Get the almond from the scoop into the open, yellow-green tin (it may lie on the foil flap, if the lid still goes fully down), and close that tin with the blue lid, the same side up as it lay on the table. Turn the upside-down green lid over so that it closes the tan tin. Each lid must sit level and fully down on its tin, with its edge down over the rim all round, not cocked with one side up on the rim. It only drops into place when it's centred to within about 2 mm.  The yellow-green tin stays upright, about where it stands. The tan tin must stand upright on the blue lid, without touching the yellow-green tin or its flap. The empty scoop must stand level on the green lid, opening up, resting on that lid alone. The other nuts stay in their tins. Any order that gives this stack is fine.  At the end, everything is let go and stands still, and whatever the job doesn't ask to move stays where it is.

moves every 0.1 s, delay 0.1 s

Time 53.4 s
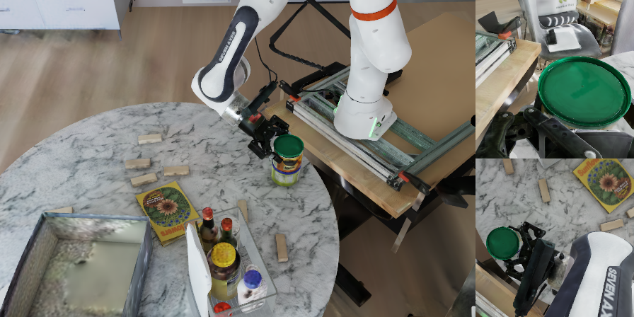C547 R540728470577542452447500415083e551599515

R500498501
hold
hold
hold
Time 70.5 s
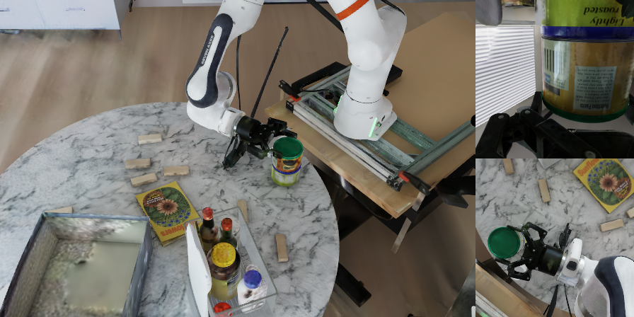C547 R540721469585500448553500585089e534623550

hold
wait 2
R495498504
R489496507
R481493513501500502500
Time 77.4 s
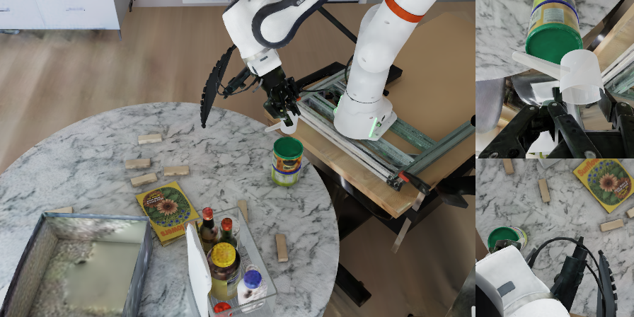C547 R540703477548583472551500586046e609585509

R496526479499502497490
R497523486499503497490
R497514491499503497490
R497507493499503498490e485498507
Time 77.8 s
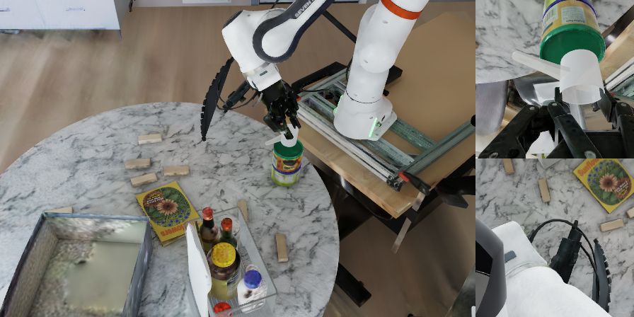C547 R540710472548583471551500586046e603584510

R498503494
R497501495
R497500496
R498500496
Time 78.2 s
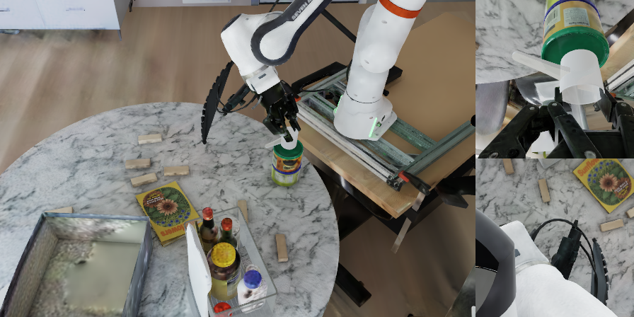C547 R540711471549582470551500586046e601584511

R498500497
R498500497
R498500498
R499500498
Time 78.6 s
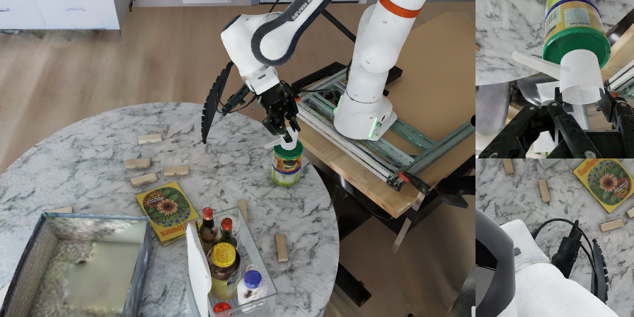C547 R539711471549582470553500585046e600584512

hold
hold
hold
hold
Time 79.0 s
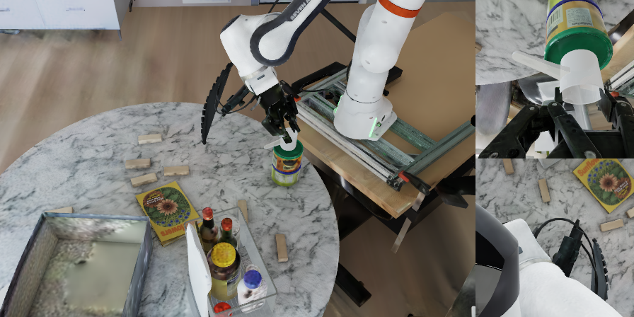C547 R539711470549582469553500585046e599584512

hold
R500502500
R500505500
R500506500
R501507501
R501506501500499500524
R501504501500499500524
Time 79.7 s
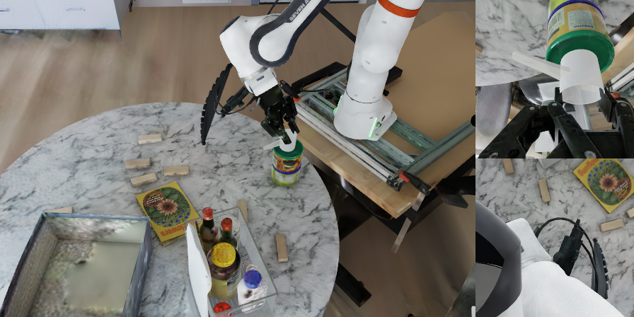C547 R539712470549582469553500585046e598584512

R501502501501499500524
R501501502501499500517
R498496503501499500508
R496492505
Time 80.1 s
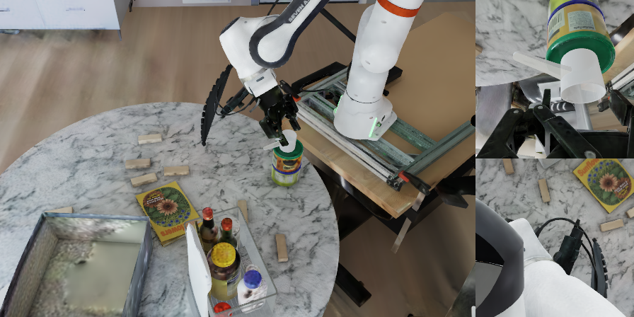C547 R539712470549582469553500585070e598584512

R491483508
R488476512
R486466517e508499507
R484459521e510499507
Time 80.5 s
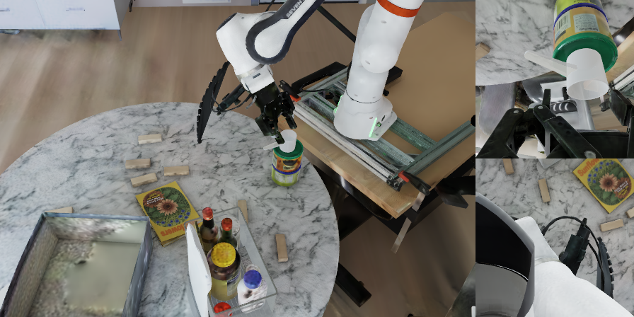C547 R535709470548582468554502584070e598584513

R486460521
R490464518502498499500
R497475514502498499500
R503485511503497499500
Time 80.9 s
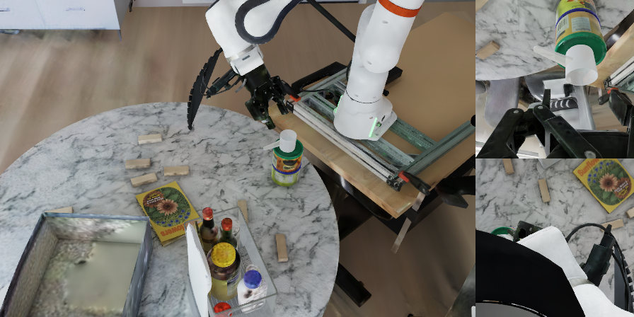C547 R529699473547582467555503584070e598583515

R507492509503497499500
R508494509503497499500
R508495509503498498500
R508495509503498498500
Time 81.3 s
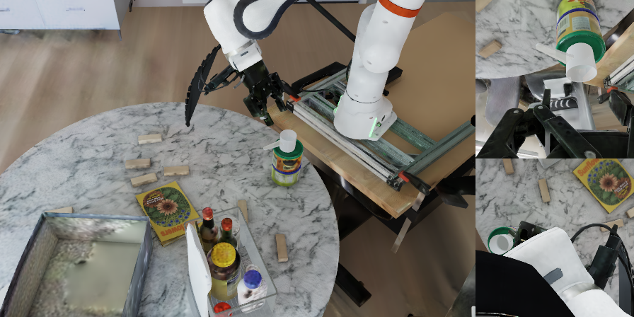C547 R528698474547582467554502584070e599583515

R506495508502498499500
R503496505
R501497503
R500499502
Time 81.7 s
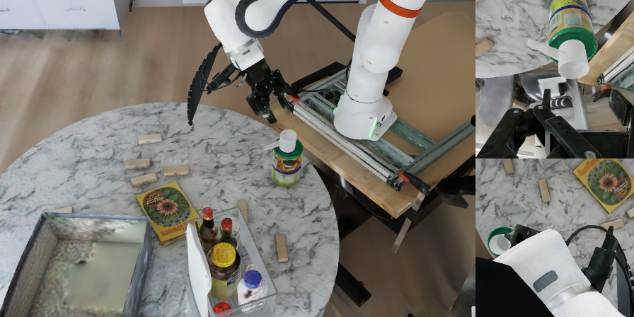C547 R530696475549582470552500585070e600583515

hold
hold
hold
hold
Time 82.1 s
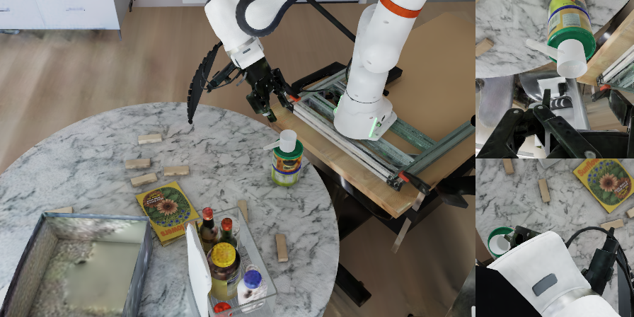C547 R530696476549582470553500585070e601583514

hold
hold
hold
hold
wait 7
